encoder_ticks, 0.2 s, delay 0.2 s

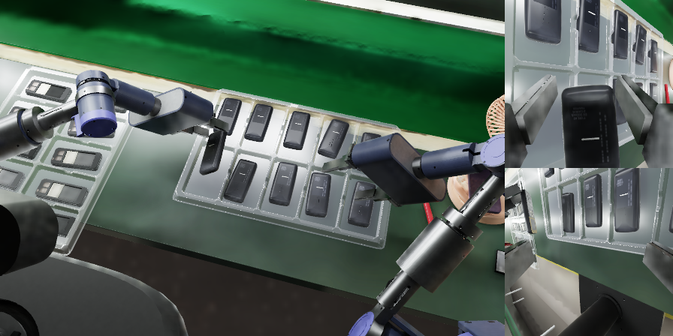R joints 125 -92 -51 -99 28 127 5, 480 -251 164, 13 66 -74, -2 -74 -67, 90. L joints 50 81 -46 -88 -28 67 -73, 576 45 103, 41 -54 -73, 3 -80 60, 49. Camera -110 -233 1040, 54 15 -83, 27 -96 0
3466,997,1469,921,2362,3498,2106,90,2615,2968,1522,1041,1724,2813,1220,49

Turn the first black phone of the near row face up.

3416,860,1574,1068,2545,3280,2043,89,2741,2917,1411,1047,1466,2472,1429,38
